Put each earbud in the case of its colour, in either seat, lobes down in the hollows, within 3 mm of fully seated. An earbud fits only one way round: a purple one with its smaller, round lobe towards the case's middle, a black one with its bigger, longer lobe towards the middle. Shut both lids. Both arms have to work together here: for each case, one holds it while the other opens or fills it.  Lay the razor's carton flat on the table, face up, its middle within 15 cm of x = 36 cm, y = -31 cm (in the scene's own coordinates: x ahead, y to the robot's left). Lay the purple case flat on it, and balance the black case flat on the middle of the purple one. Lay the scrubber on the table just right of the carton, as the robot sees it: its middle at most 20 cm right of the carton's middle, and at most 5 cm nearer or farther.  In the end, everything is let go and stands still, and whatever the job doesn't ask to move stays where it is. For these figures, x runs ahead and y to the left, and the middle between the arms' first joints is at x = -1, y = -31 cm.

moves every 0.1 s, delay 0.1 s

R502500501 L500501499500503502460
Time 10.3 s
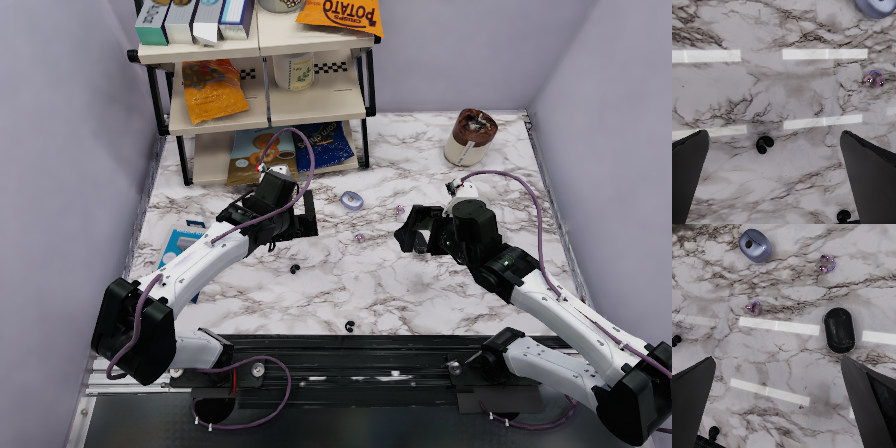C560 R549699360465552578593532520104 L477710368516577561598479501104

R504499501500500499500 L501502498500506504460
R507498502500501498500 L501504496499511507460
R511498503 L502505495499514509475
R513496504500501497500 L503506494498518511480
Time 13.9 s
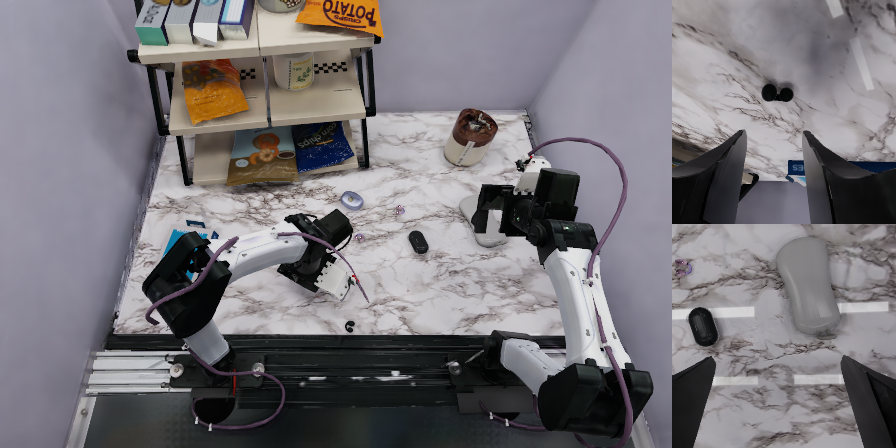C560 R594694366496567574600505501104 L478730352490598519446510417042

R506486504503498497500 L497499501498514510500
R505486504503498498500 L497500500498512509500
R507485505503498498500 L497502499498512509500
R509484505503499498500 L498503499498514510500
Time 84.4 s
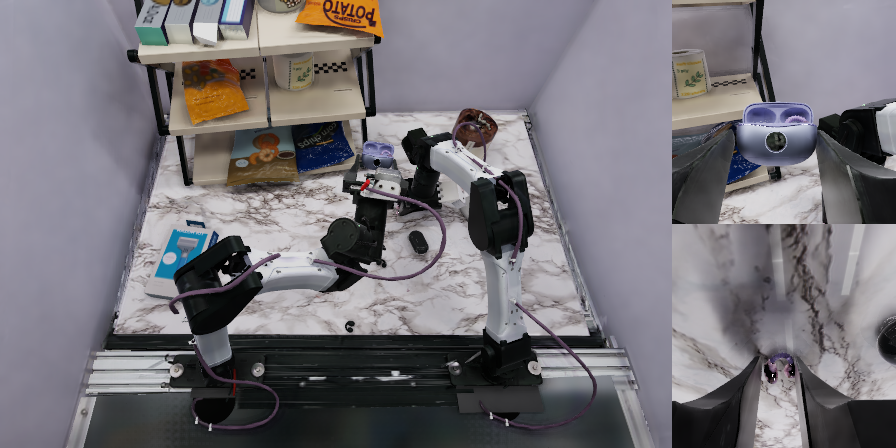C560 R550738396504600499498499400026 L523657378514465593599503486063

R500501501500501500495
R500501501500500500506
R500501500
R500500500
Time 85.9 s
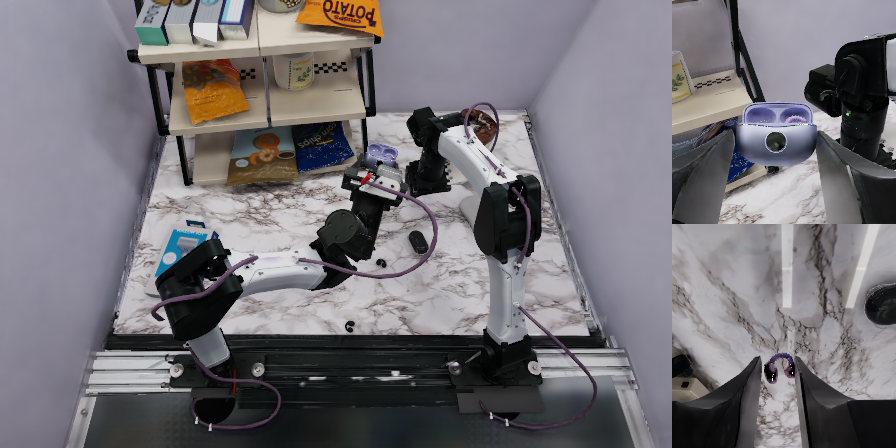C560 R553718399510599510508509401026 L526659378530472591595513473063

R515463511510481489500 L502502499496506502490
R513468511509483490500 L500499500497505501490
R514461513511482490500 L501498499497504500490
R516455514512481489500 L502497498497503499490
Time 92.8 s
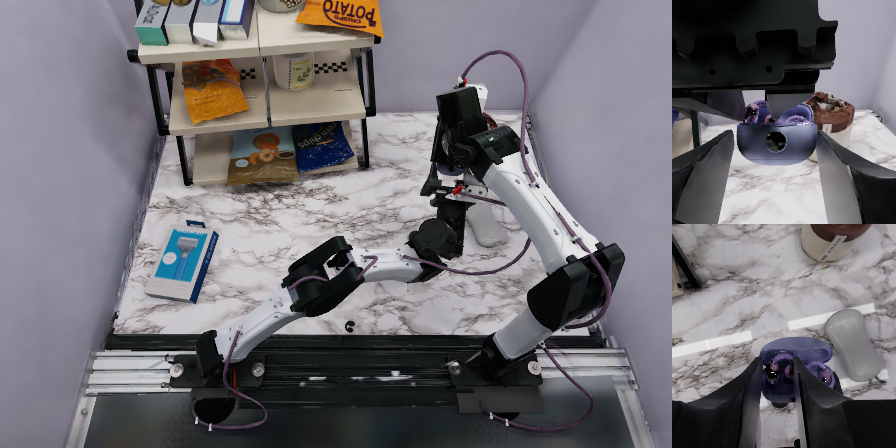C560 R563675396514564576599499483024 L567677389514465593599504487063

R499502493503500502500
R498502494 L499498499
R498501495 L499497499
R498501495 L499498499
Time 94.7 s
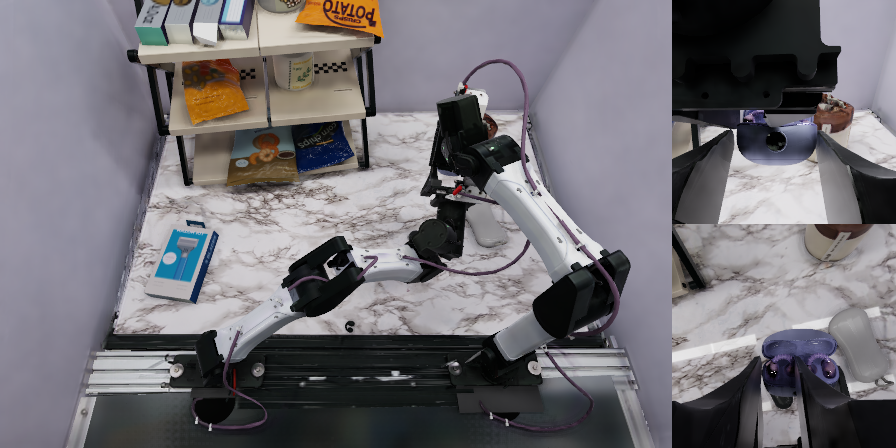C560 R562676394512562578599501484034 L567677389514465593599504486063

R501500501499501500495
R501498501
R501495501
R501489500
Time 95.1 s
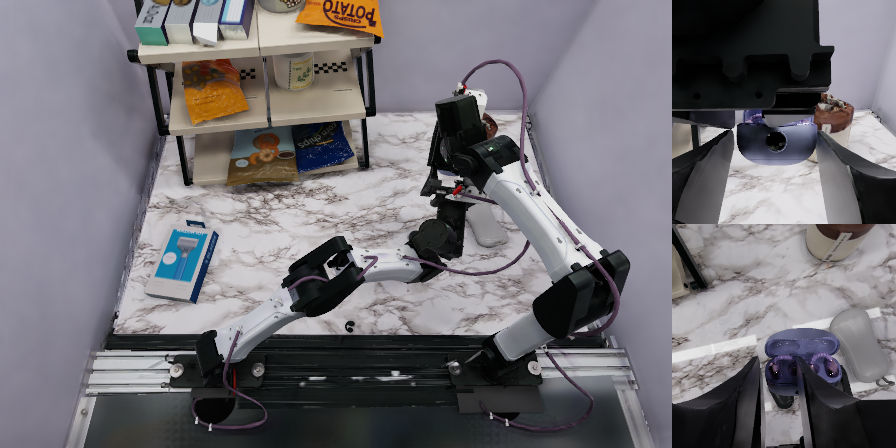C560 R562675394513561578599501483029 L567677389514465593599504486063

R501484499
R500477497
R500475495
R502481498498495498500 L499502500499503500490
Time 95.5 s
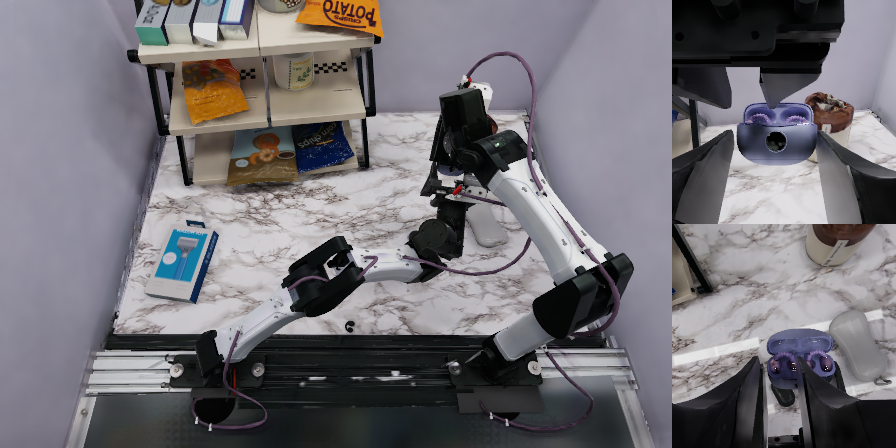C560 R562668394512560579598503483029 L567677389514465593599504486063

R505488503498491498500 L499504501499506501490
R510499509498484497495 L498504502500511500490
R512500514499478498495 L496494504501514497490
R513501519503473498492 L493485507502517494490
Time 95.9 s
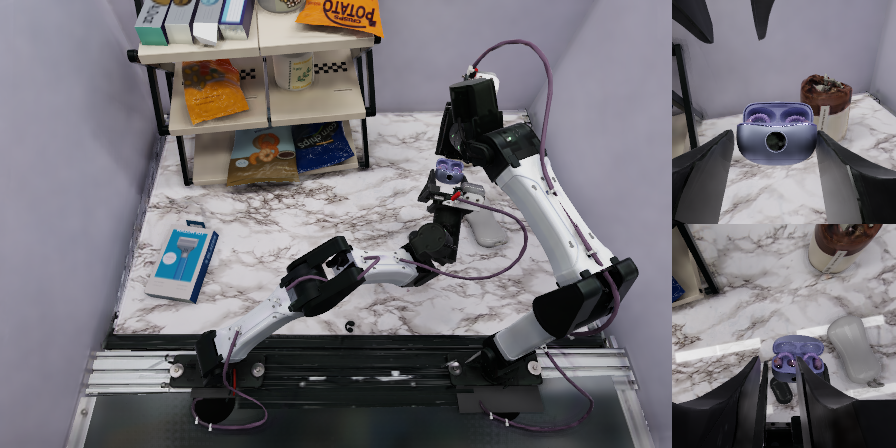C560 R565665395506560580599503490025 L567685388523469592597510479063

R509503521505468499492 L491480510501518492490
R505507522507465500492 L490480510501520492490
R502508524509463500492 L491482509501522493490
R499511523511463501493 L492482509500524493490
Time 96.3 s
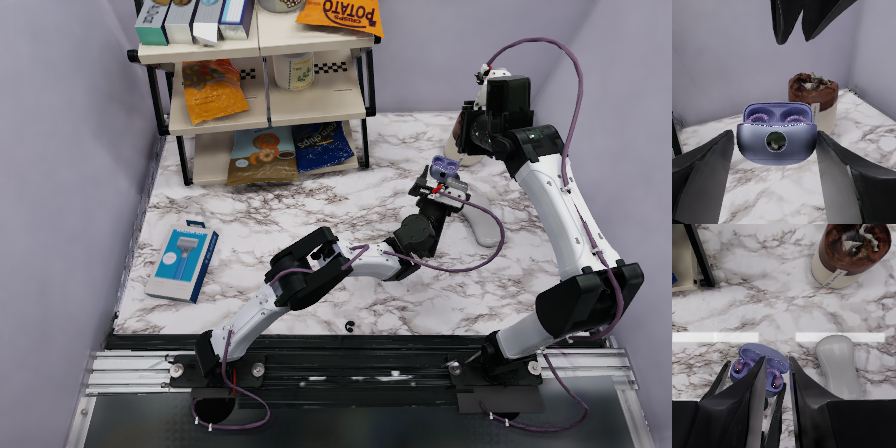C560 R573669400489559580599503512015 L563684391538470588593508463063

R495512520511464501494 L493481509500525493490
R491507516510471501495 L496480506500519493490
R487507514510475501500 L496478505500519494490
R486510513508478501500 L497478504500518494490
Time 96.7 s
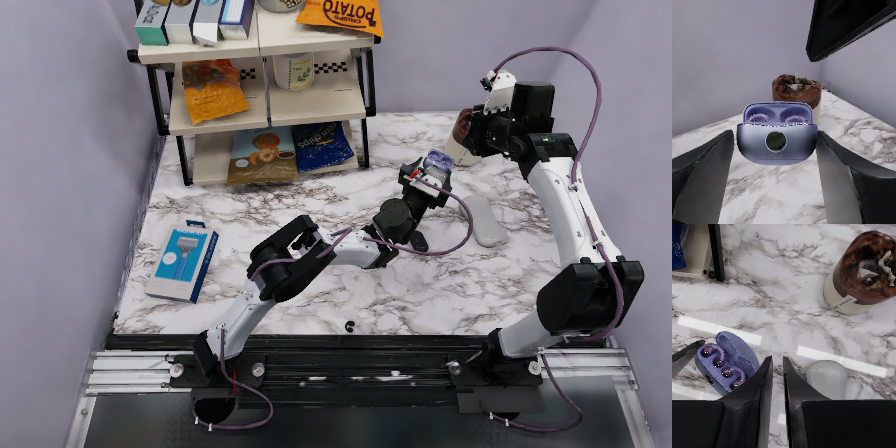C560 R574672404469553579594503534005 L561683395553470580584505446063

R489516512506481500500 L496480504500518495490
R490514511504486500500 L493479507500515494490
R489513510503490500500 L493478507501512494490
R487511508502492500500 L494479504501511495490
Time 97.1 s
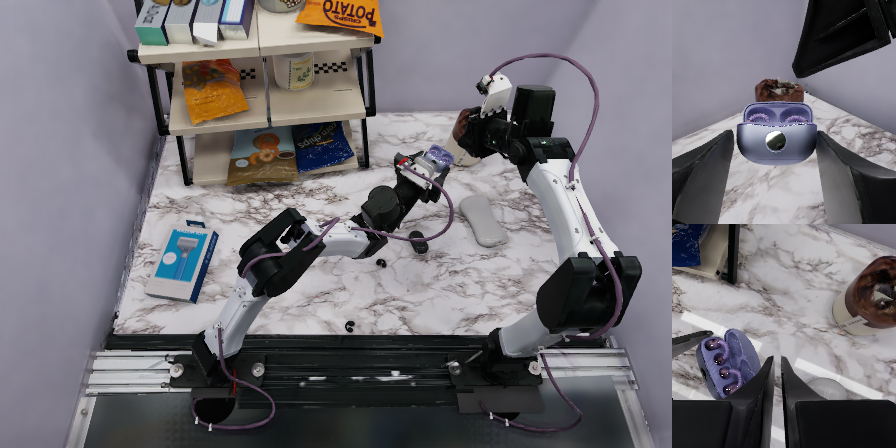C560 R572674406461550578590502544005 L560682397564471571575503434063

R487511507501493500500 L495479503501510495490
R486512507500494500500 L494478504501510495490
R487513506500494500500 L492477505501508494490
R490513506499495500500 L492478504501505494490
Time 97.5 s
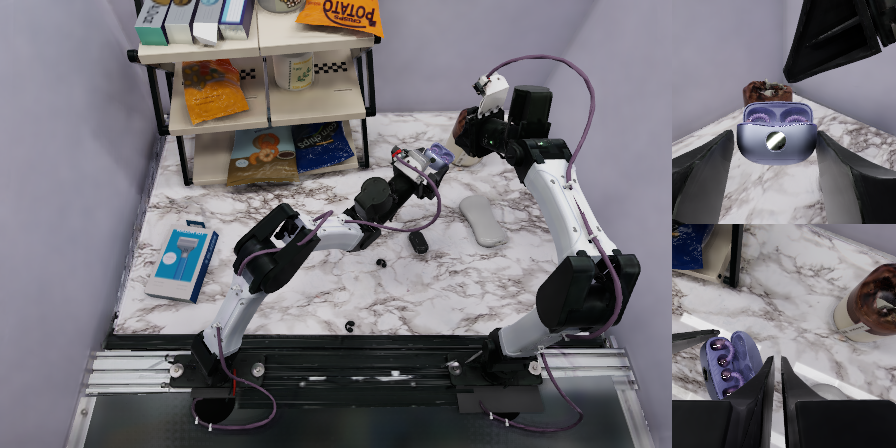C560 R570674406460548578589501546005 L560681398571472564568503426063

R494513506499496500500 L494478503501502494490
R495511506499496500500 L495478501502500495490
R495510505499496500500 L495477501502499495490
R495510505499496500500 L494476501502499494490
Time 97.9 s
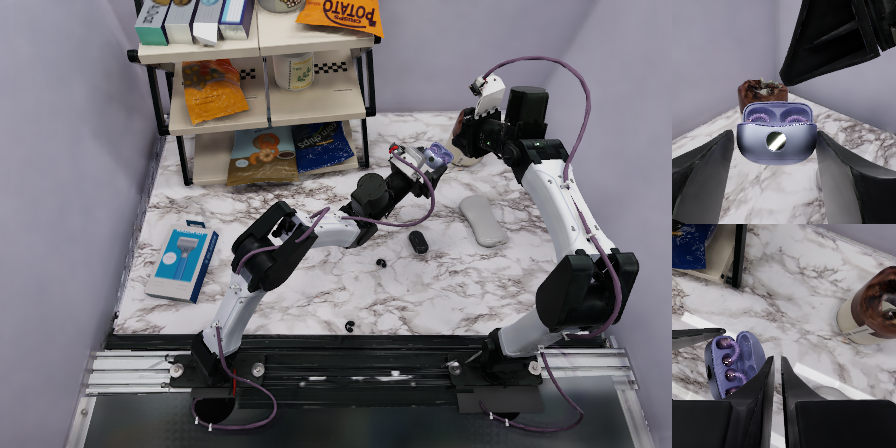C560 R570675407459548577589501546005 L560682398573472563566502425063

R495509504499496500500 L494477502502499494490
R496505502500497500500 L495483502502499495490
R497501500 L496489503502498497490
R498498499 L497495504
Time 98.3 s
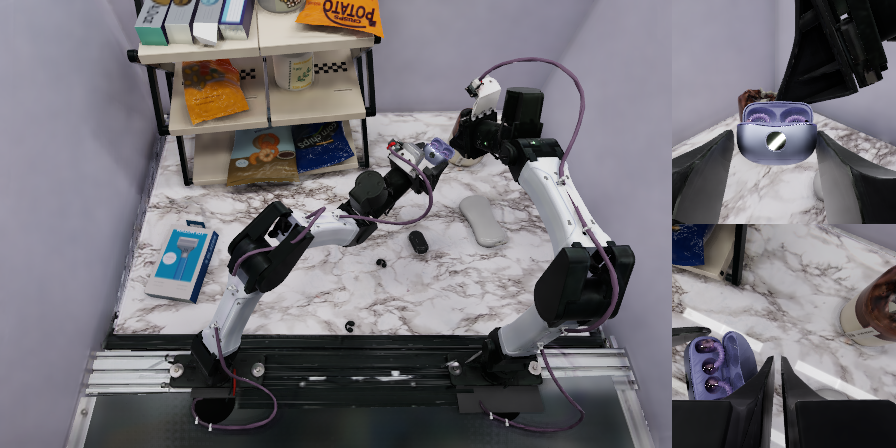C560 R569678408458550576588502548005 L559677398572469562565500424063

R498498499 L498496503
R499498499 L499497503
R500498499 L500498502
L500499502
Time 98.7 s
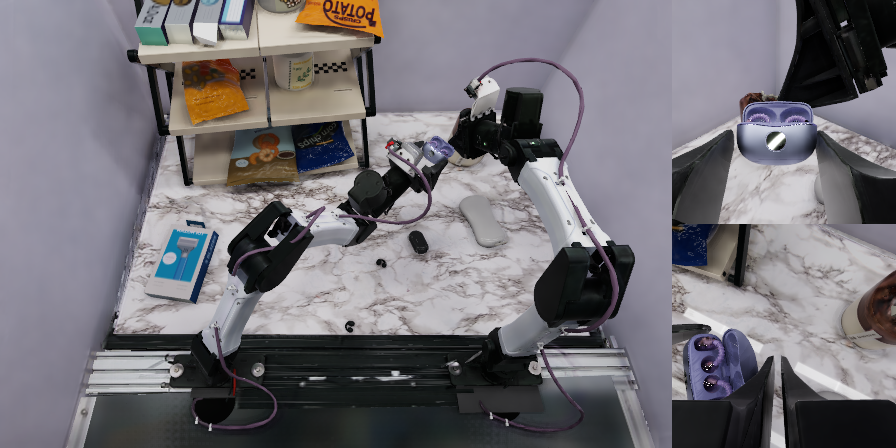C560 R568678408457549576587501549005 L559676398571468562566500425063

L500500502
L500501502
L500502502
L501503501
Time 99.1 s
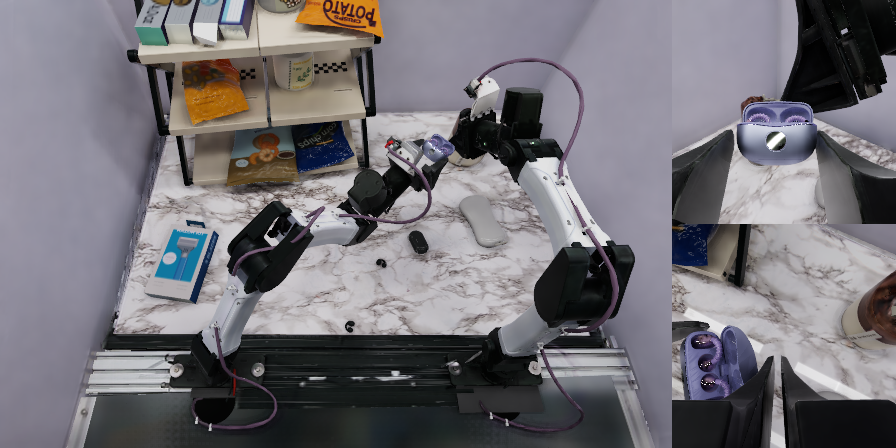C560 R568678408457549576587501549005 L559675398571467562566500425063

L501504501
L501505501
L501505501
L501505500
R498496497500499500500 L501505500
R495493494 L501505501
R493490492 L501505500
R490488489 L501504500
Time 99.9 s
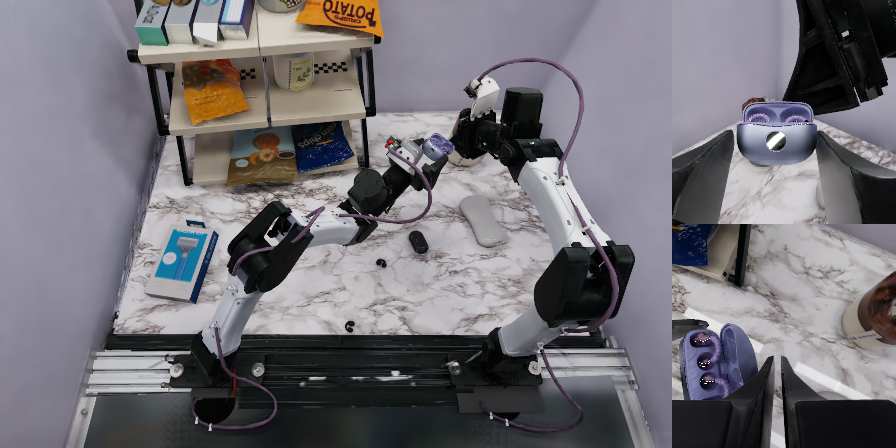C560 R568678408456549575587501549005 L558675398570466563566500425063

R490486489 L501504500
R491485489 L501504500
R491486490 L501504500
R490488490 L501504500
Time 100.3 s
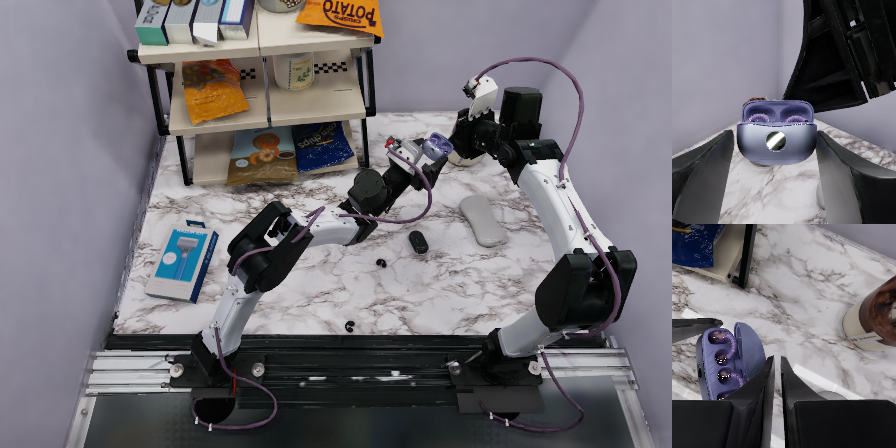C560 R566675406457548576587499550004 L558675398570466563567500425063

R492490492 L501504500
R494489494 L502504499
R497488496 L501504500
R499486498 L501503499
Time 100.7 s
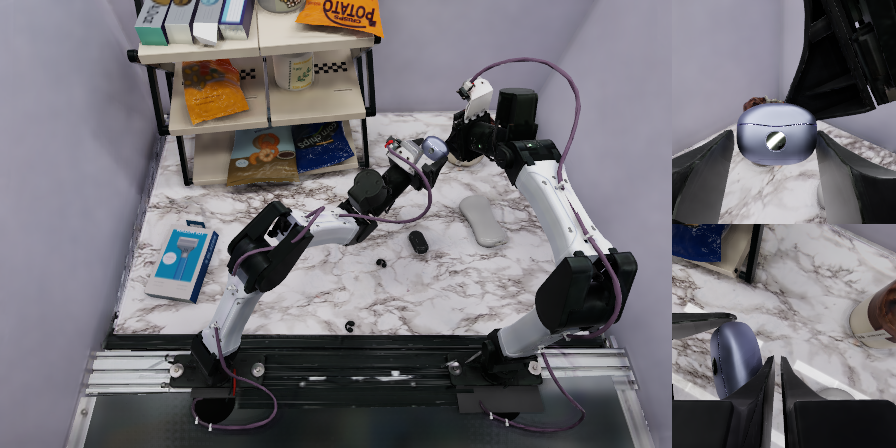C560 R564676404456551574586500551004 L558675398570467563567500426063

R499485499 L501503500
R499485499 L501502500
R499487499
R499492499
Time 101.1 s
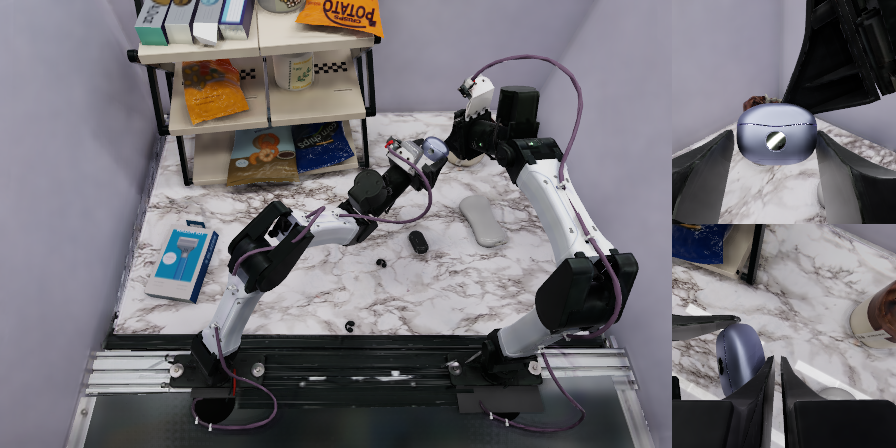C560 R564673404456549575586501551004 L558675399570467563567500426063

R500498499
hold
R501502501
R501502501
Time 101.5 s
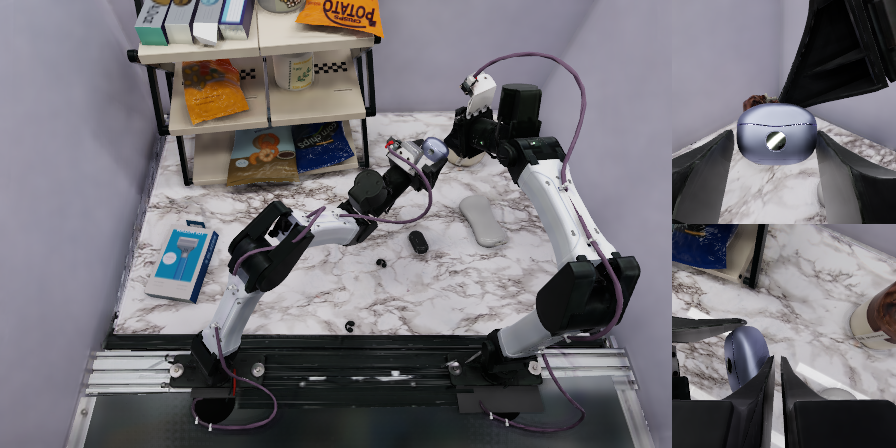C560 R564672404456549575587501550004 L558676399570467563567500426063

R501502501
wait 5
R511500502 L488501499498500501490
R522499503 L476504499496499502490
R524497502501499501500 L462508498494498504490
R524496500 L451506496493497505490
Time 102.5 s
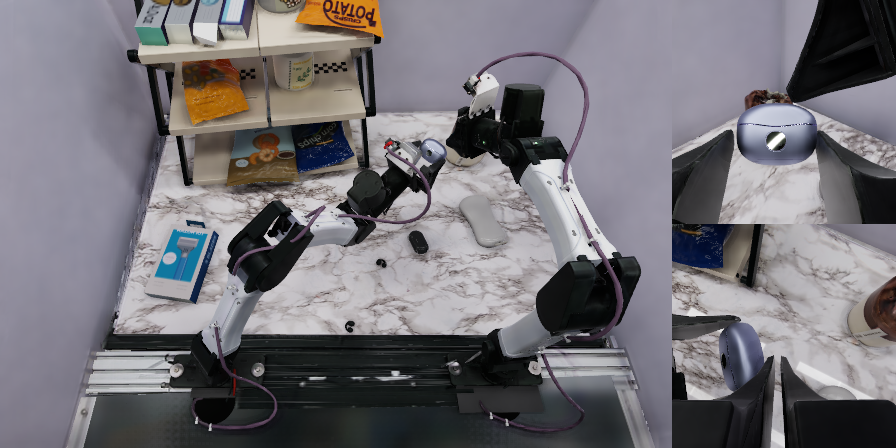C560 R568672404458549576588502548004 L555681399571473565568500427063

R514496498501496502500 L453494494495498502490
R507495496502495502540 L454488491496498501490
R505494495502495503540 L455492488495499501490
R506492495503496503529 L453502487493499503490
